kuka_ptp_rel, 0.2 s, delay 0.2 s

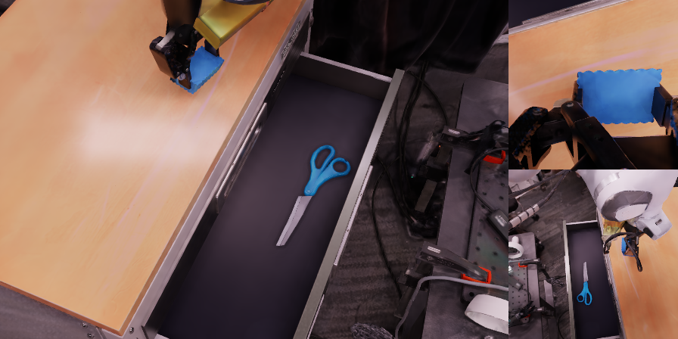R joints -9 16 14 -115 -5 130 26, 595 47 72, 0 -1 -100, 31 95 -1, 52. Camera 313 591 713, 19 -53 -83, -94 -34 0

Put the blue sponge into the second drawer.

PTP_REL {A1 -0.21, A2 -0.03, A3 0.16, A4 0.00, A5 -0.05, A6 -0.01, A7 0.00}
GRIP(11.0)
